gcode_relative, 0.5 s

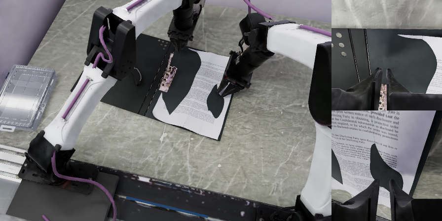R 348 -78 30, 1 34 -94, -15 -93 -34, 16. L 481 79 40, 24 -3 -97, -14 -99 -1, 6. Camera -111 -5 712, 46 10 -88, 22 -97 0

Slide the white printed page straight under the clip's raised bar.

T1 G91 G1 X-8.2 Y25.3 Z-14.8 A7.1 B-1.0 C-1.0 S10.8
T2 G91 G1 X0.5 Y3.5 Z-0.7 A0.0 B-0.5 C0.4 S6.9
